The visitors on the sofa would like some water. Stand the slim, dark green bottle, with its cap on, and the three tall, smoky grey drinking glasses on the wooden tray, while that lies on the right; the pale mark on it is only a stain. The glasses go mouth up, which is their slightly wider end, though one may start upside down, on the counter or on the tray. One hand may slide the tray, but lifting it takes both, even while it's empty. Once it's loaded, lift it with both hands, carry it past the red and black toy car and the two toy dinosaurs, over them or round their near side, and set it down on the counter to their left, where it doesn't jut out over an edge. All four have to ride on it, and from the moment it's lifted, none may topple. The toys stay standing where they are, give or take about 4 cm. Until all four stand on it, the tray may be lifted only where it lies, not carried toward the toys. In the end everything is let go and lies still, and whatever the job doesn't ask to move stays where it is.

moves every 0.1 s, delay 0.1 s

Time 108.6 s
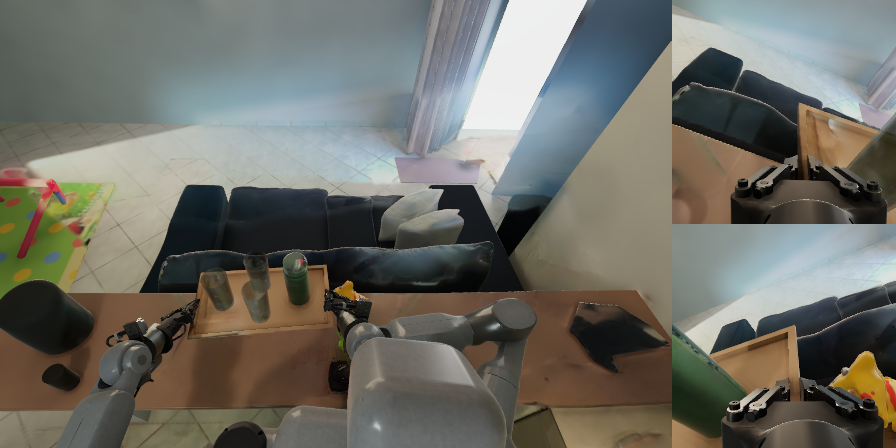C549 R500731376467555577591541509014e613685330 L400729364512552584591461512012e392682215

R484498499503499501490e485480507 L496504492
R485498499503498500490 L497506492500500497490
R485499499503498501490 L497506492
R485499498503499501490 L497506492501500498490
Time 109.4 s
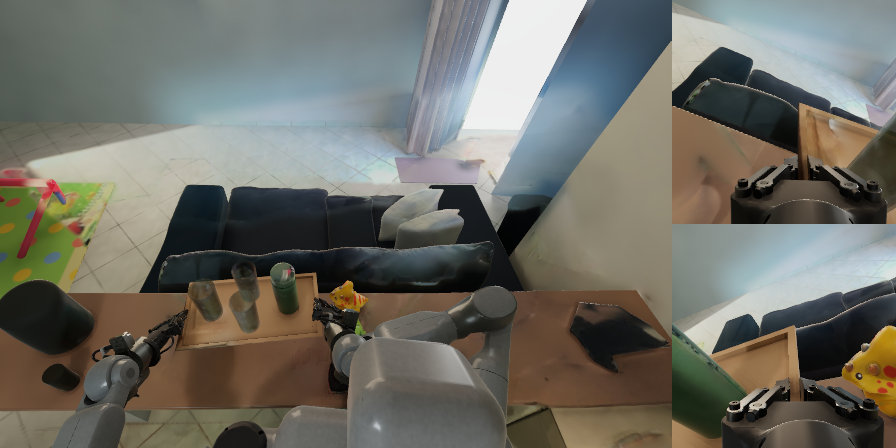C549 R493736371466555577591541511014e603680335 L393734358510552585591461513012e395681210

R489504499 L501511493
R489505498 L501511493
R489505498 L501511492
R489505498502498501490 L501511492500499498490
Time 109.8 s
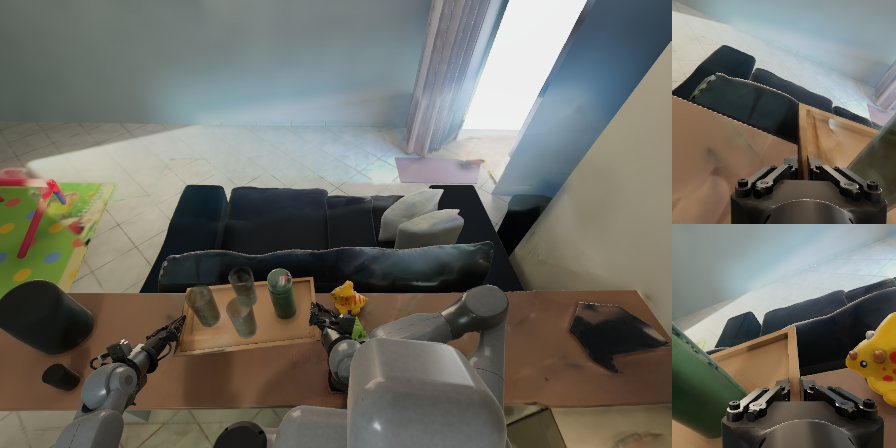C549 R490740369466555576591541512014e600681336 L390738355510552585591461514012e396681208

R489504499 L502511493
R491505500 L503511495
R491506500e495517501 L503512495
R491507500e496521501 L503513495e503508496
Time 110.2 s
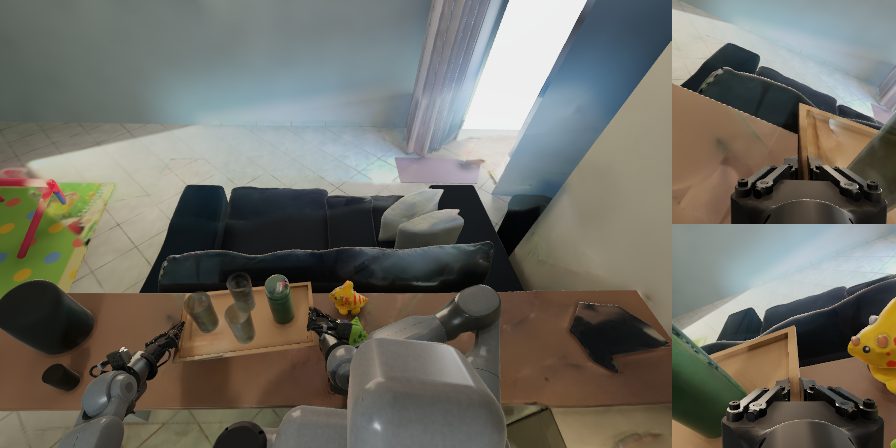C549 R489745367465555576591540512014e597684337 L389743352509553585591461515012e397681206

R491508499 L503513495e503509496
R492507500 L504512495
R492507500 L504512495
R492506501e500522498 L504511496
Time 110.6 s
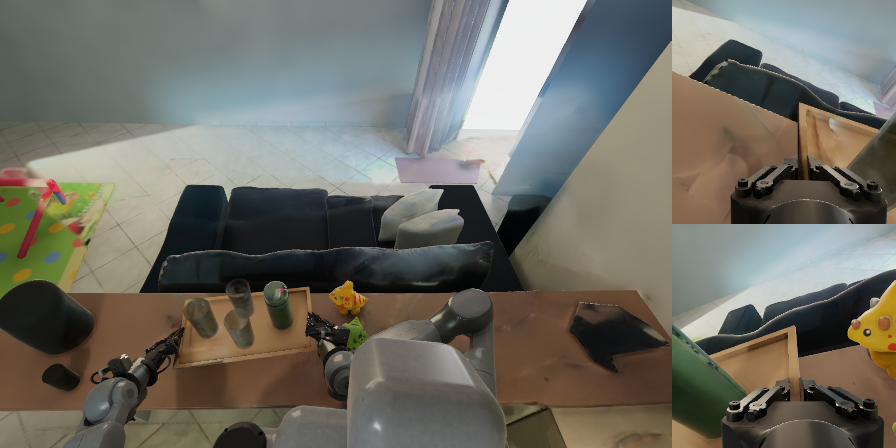C549 R487750365465555576591541513014e596690337 L388749350508553584591461515012e398683206

R493507502502499501490e502527496 L505511497
R494509501 L506512498
R496508502 L507512499502500497490e501510498
R496508502 L507512500e501510499
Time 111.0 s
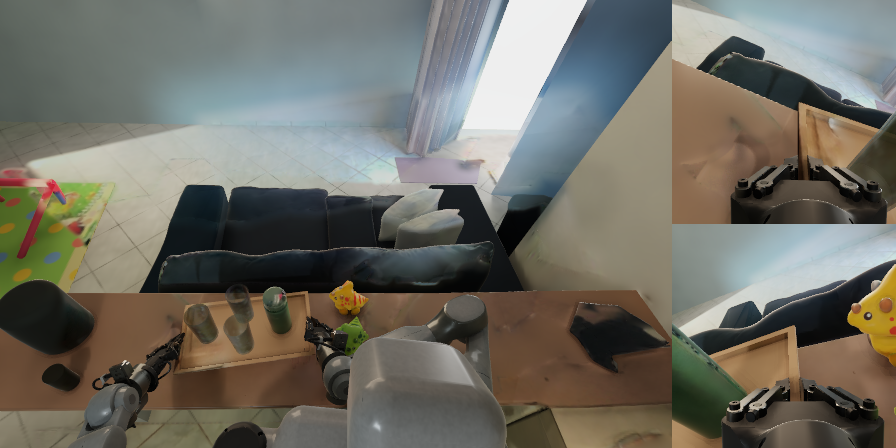C549 R487756364465555576591540513014e595699336 L387755348508553585591461515012e398683206

R495509502502499502490e503526494 L506512499
R494509502e504531492 L506512499
R496509501 L507511499
R496507502 L507510500
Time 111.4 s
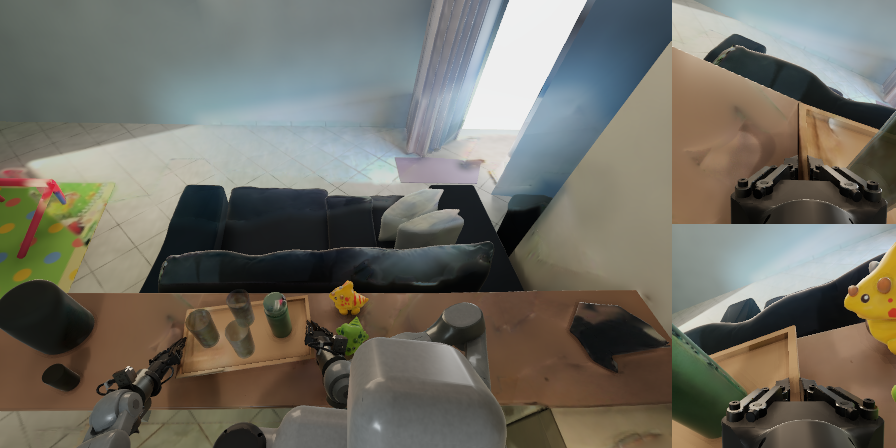C549 R486762363464555575590541514014e596707334 L386761347508552585591461516012e398686206

R496507503 L507510501
R496507503e503524491 L508510501
R496506503e504528489 L507509501
R497505502 L508508501
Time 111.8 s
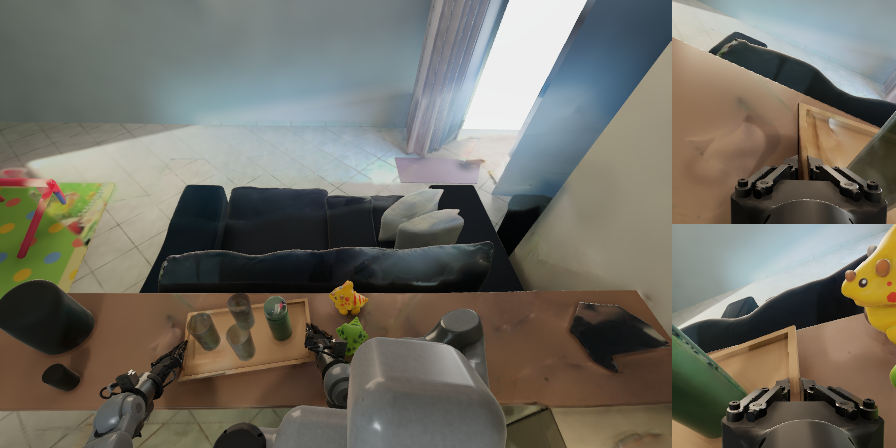C549 R486767362464555575590541514014e597712332 L386766346508552585591461516012e397687207

R497503503 L508506501
R496502504 L508505502
R496502504e502518492 L508505502
R497501503e503520490 L508504502
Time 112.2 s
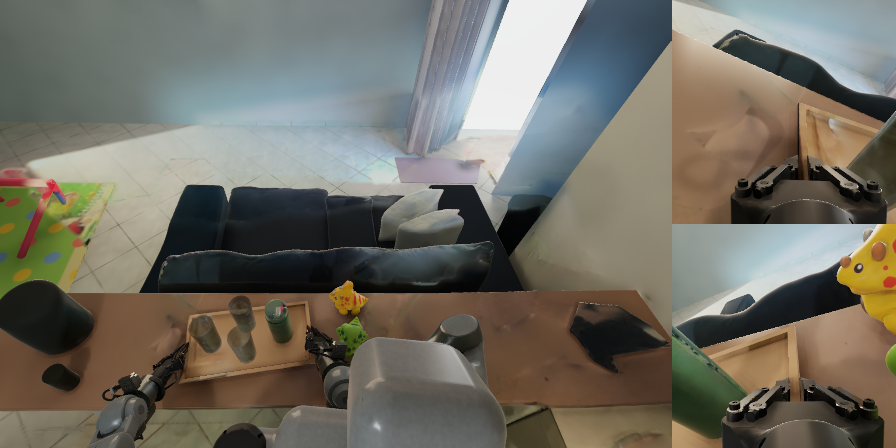C549 R486769362464555575590541514014e598716330 L386768346508552585591461516012e397687207

R497501503 L508504502
R497500503 L508503502
R496499504 L508502502
R496498504e501512494 L508501502
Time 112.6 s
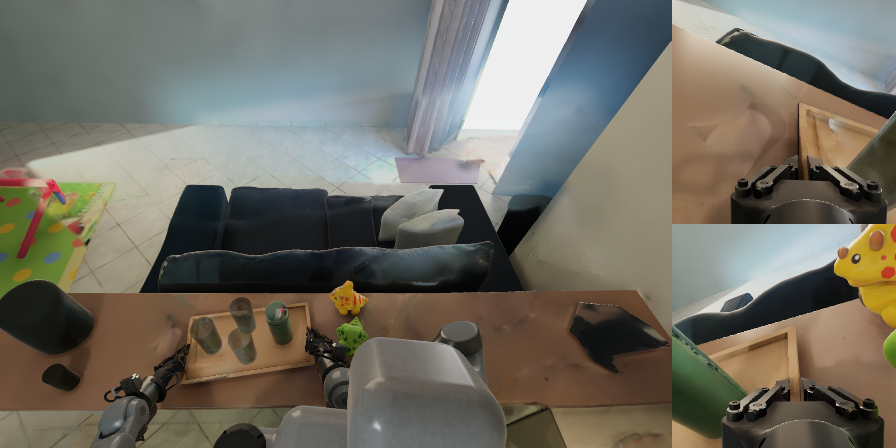C549 R486772362464555575590541513014e599721328 L386771346508552585591461516012e396688208

R496498503e501513492 L508502502
R497500502 L508503502
R497501502 L508504501
R497502502 L509504501
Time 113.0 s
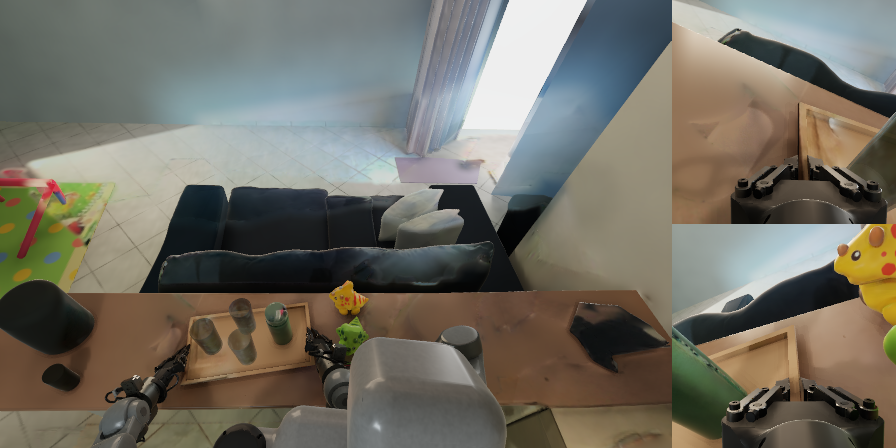C549 R486773362464554576590541514014e599725326 L386772346508552585591461516012e396688208

R498502502 L509503501
R498504501e501511493 L509504501
R498505500e501513492 L509505500
R498507499 L509507499
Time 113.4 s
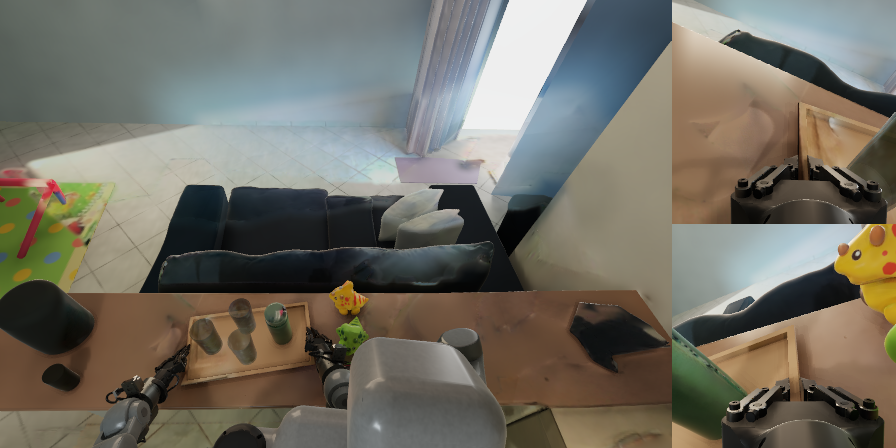C549 R485773363463553576590542514014e600726325 L386773346508551586591461515012e396689209

R499507499 L510507498
R499507498 L510507498498501498490
R499507498 L510507497498501498490
R499507498 L511507497498501498490
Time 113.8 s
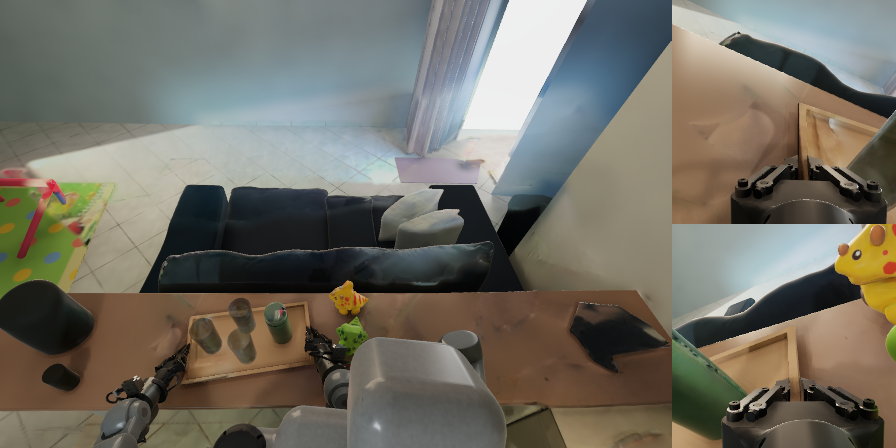C549 R485773363463552577589542514014e600728324 L386773347507550586591461515012e396689209

R499507498 L511507497498501497490
R499507497 L511507497498501497490
R499507497 L511507497498501497490
R500507498 L511507497498501497490
R500507497 L511507497498501497490
R499507497 L511507497498501497490
R499507497 L511507497498501497490
R500507497 L511507497498501497490
R500507497 L511507497498501497490
R499507497 L511507497498501497490
R500506498500499499534 L510506497498501497535
R500505498500499499534 L510505497498501497535
R505500499500500498527 L505499496498500498527
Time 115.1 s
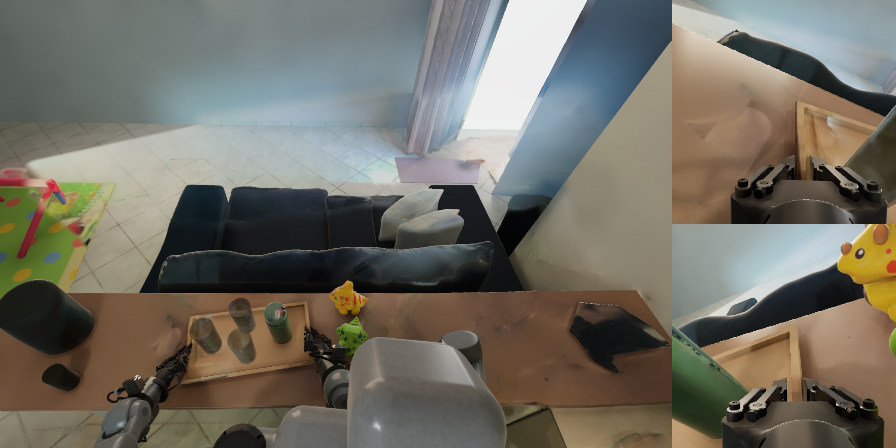C549 R484772363462552576589543516028e600727324 L388773347509551586591460514028e396689209

R510495501500501498509 L492492495499499500508
R511492503 L488490495
R513493505 L488491495
R513493505 L487490494
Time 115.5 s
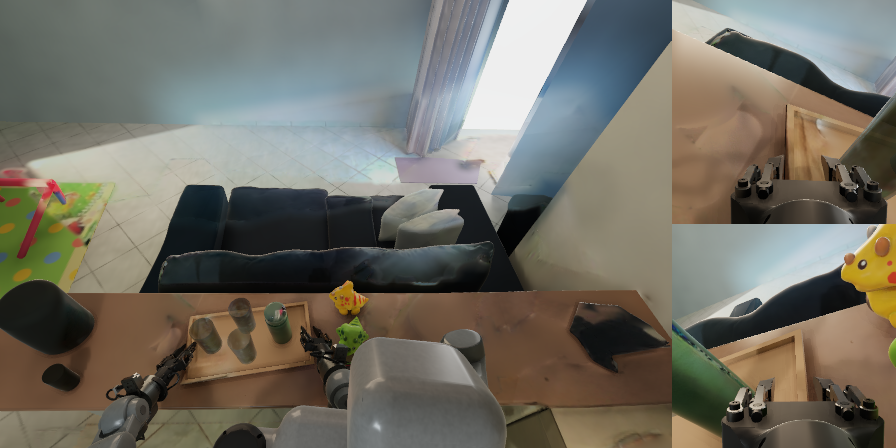C549 R485769362461552576589543516046e601726324 L388769346511551585590459512045e396688208

R513491505 L488490495
R512493505 L489492495
R512493505 L490491495
R513493505 L489490494
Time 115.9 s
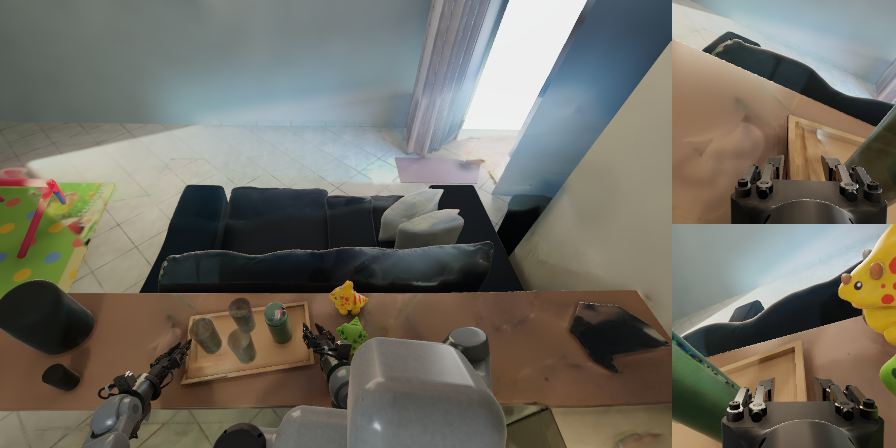C549 R488763362461552576589543516046e604723325 L386764346511551585590459513045e397686207

R513492505 L488489495
R510497505 L490495496
R508502505 L492500496
R507506504500502497500 L494503495
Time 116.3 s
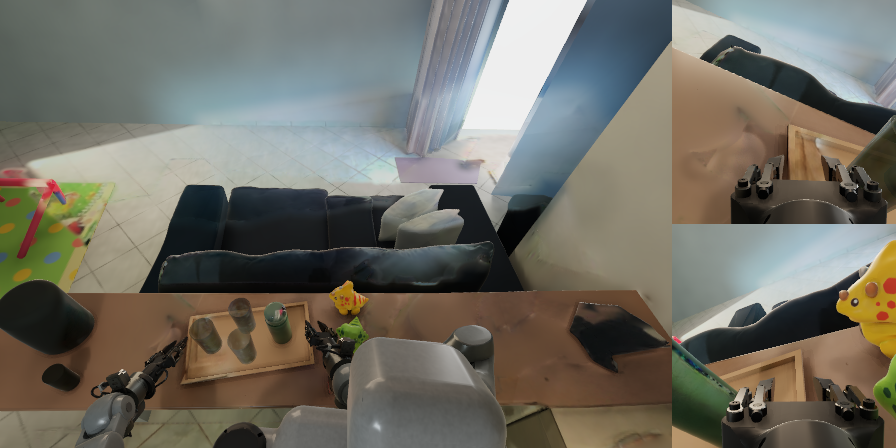C549 R489759362461552576589543516046e605721325 L384760346511551585590459512045e398685206

R507506504 L494503495
R505505503 L493503496
R505505503 L494503496
R504504503 L495502497
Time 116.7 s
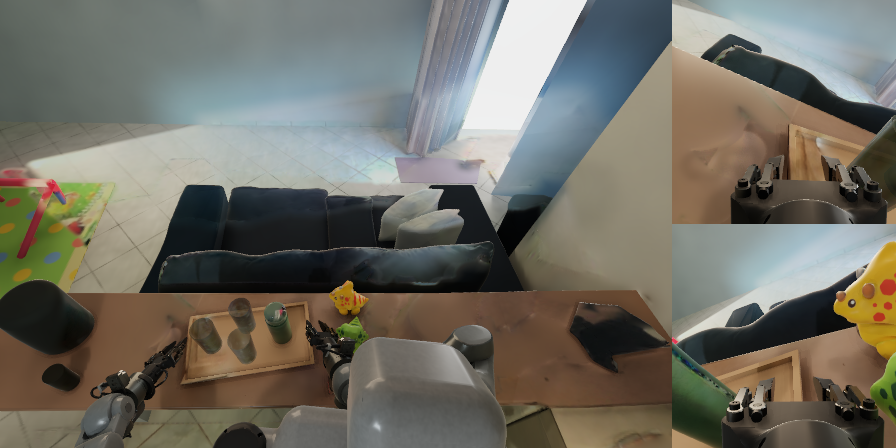C549 R490760363462552576589542516046e605721325 L384760345511551585590459513045e398685206

R503503502 L497501498
R502502501 L498501499
L498501499
hold
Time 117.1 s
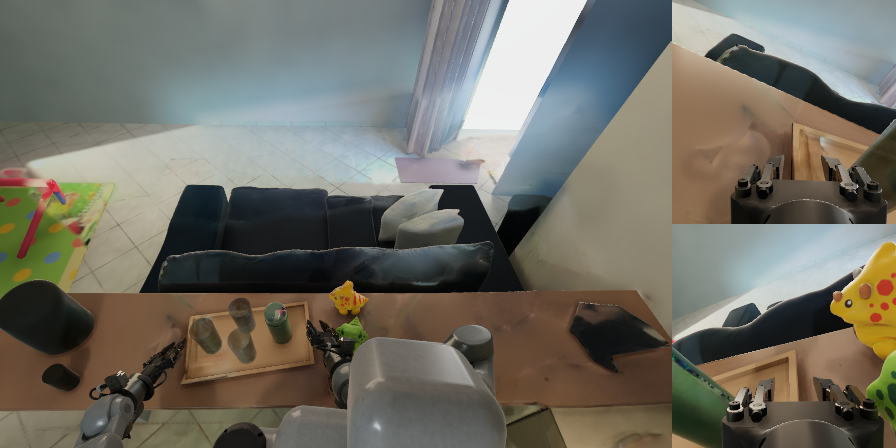C549 R491760363463552577590541515046e605721325 L383761345510551585590459514045e398685205

hold
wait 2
R497496500
R493492499
R486484499
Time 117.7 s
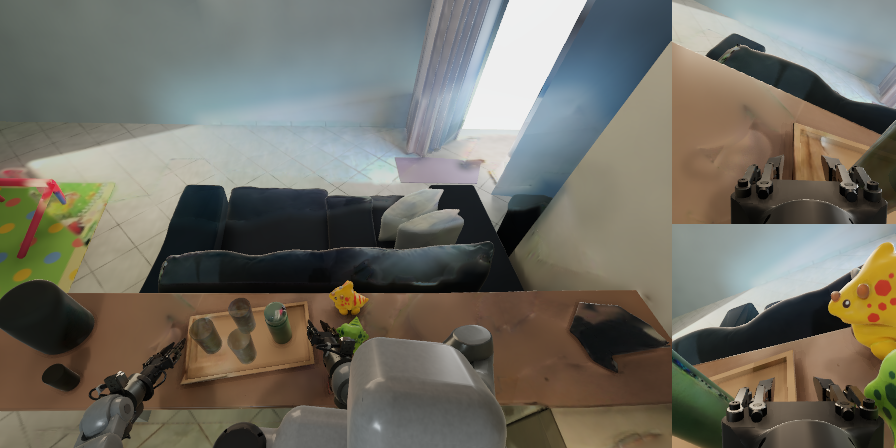C549 R490760363464553577590541514046e603721326 L383761345510551585590459514045e398685205

R483479499
R487484499
R492492499e495489507
R497498499e499490505
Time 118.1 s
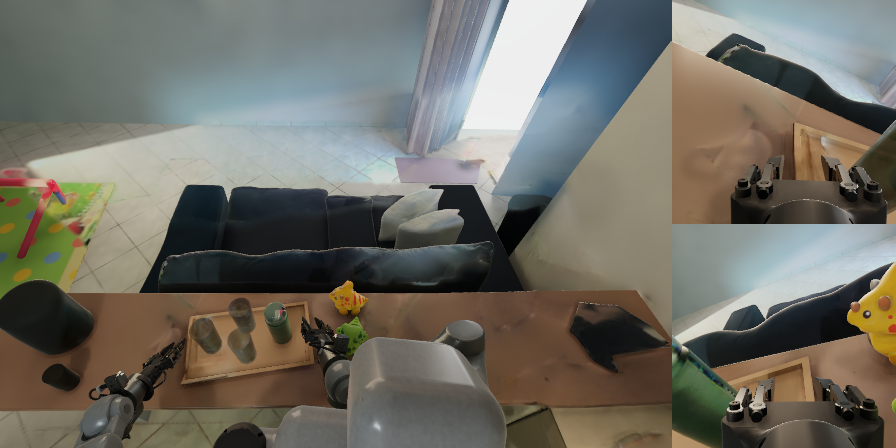C549 R486755363464553577590541514046e599720329 L383761345510551585590459514045e398685205

R498497500
R498499499
R498499499
hold
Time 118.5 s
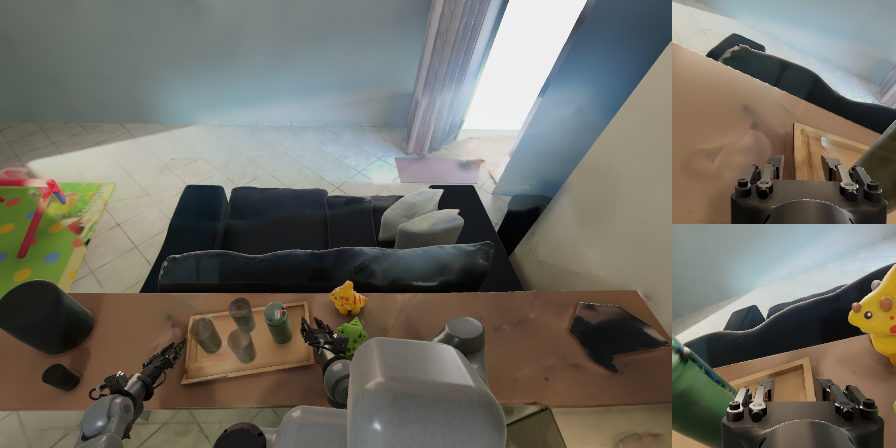C549 R486755363464553577590541515046e599718330 L383761345510551585590459514045e398685205

hold
hold
hold
hold
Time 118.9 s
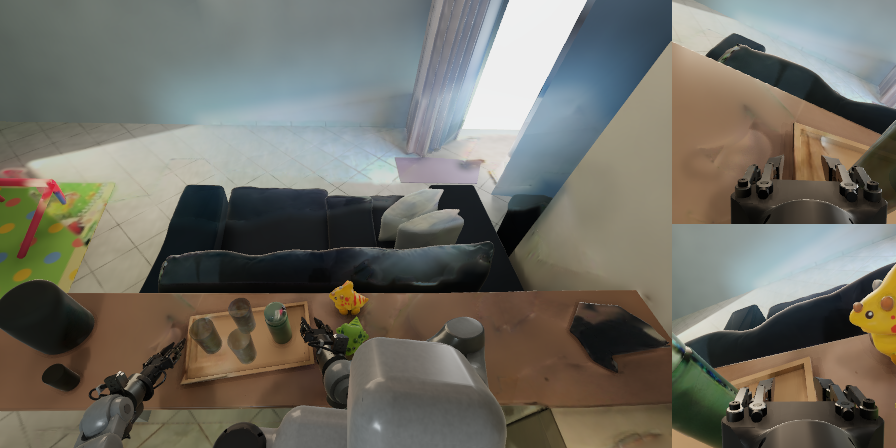C549 R486755363463553577590541515046e598717330 L383761345510551585590459514045e398685205

hold
hold
hold
hold
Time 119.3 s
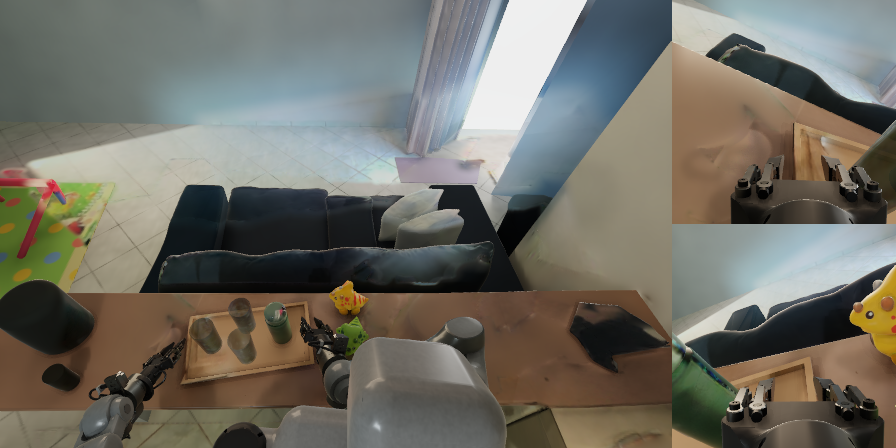C549 R486754363463553577590541515046e598717330 L383761345510551585590459514045e398685205

hold
hold
hold
hold
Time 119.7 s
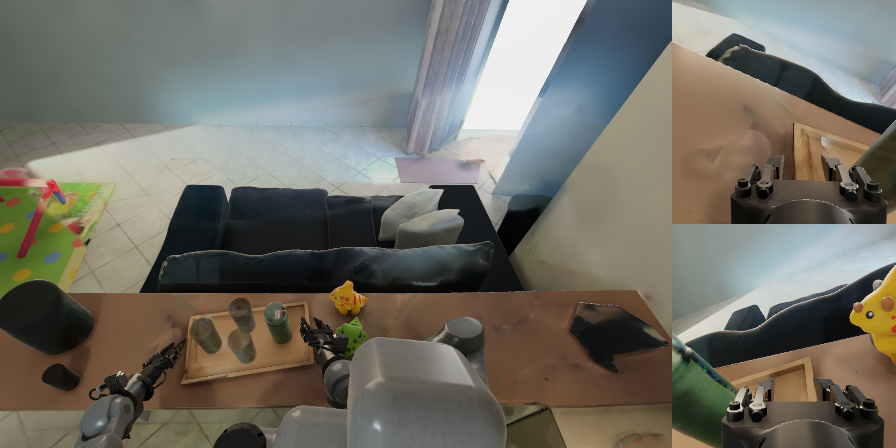C549 R486754363463553577590541515046e598717330 L383761345510551585590459514045e398685205

done
